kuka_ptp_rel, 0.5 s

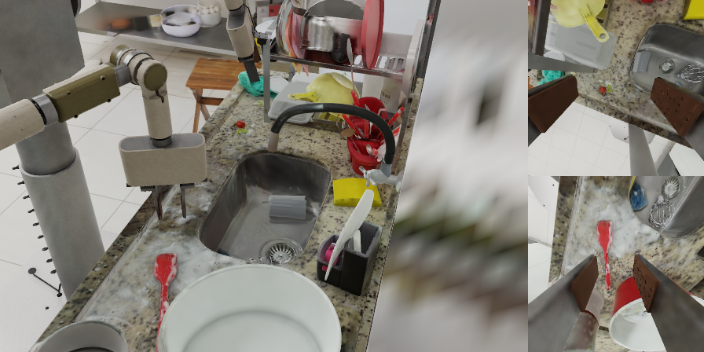R joints 6 61 -92 -85 -93 129, 498 -226 198, 0 0 -100, 91 42 0, 40. L joints -12 52 -108 -86 101 -85, 486 309 250, 20 20 -96, 30 -95 -13, 84. Camera 921 -913 912, -25 74 -62, 95 32 0

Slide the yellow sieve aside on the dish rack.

R: GRIP(40.2)
L: PTP_REL {A1 1.08, A2 0.67, A3 -0.12, A4 1.83, A5 -0.16, A6 -1.13}
